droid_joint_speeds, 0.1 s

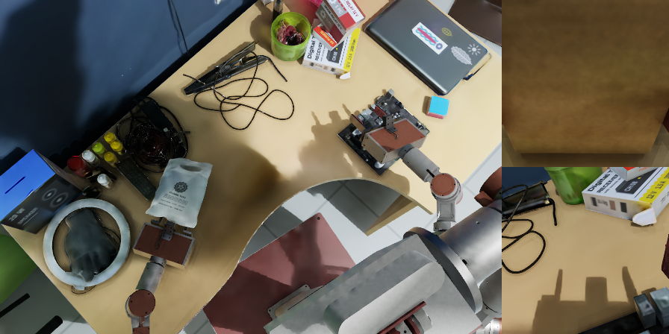R joints 70 -106 -55 -116 58 44 -47, 397 -416 151, 94 2 -34, -9 -95 -31, 84. L joints -76 -81 113 -102 -74 27 75, 468 169 32, 62 -75 -22, -77 -64 0, 65. Camera 127 151 1406, 24 -16 -96, -53 -85 1

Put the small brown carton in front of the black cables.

[0.00, 0.00, 0.00, 0.00, 0.00, 0.00, 0.00, 0.00, 0.00, 0.00, 0.00, 0.00, 0.00, 0.00, 0.00, 0.00]
